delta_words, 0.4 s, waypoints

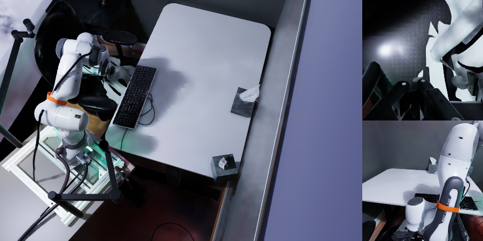R -524 1855 1282, -12 99 4, 81 7 58, 45. Camera 1710, 0 89 46, 100 0 0

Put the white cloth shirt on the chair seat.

R left 3 down 1 near 2 tipleft 1 close 1
